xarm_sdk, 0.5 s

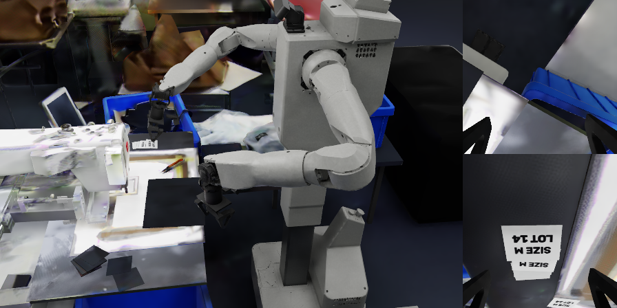R 651 -208 435, 25 2 -97, -3 100 1, 88. L 416 421 473, -4 -3 -100, -57 82 0, 84. Base. Head -8 55. Camera 481 1592 1540, -8 -82 -56, -99 10 0
right.set_servo_cartesian([651.2, -208.3, 434.7, 179.5, 14.7, -178.2])
right.set_gripper_position(831)
left.set_servo_cartesian([416.1, 420.6, 473.3, -180.0, -2.8, -145.2])
left.set_gripper_position(793)
base.move(0.0, 0.0, 0.0)
head.move(-8.0, 55.3)

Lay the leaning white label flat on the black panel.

right.set_servo_cartesian([662.1, -221.3, 416.0, 179.3, 15.7, -178.2])
right.set_gripper_position(777)
left.set_servo_cartesian([416.2, 420.6, 473.3, -179.9, -2.8, -145.2])
left.set_gripper_position(805)
base.move(-0.1, 0.0, 0.0)
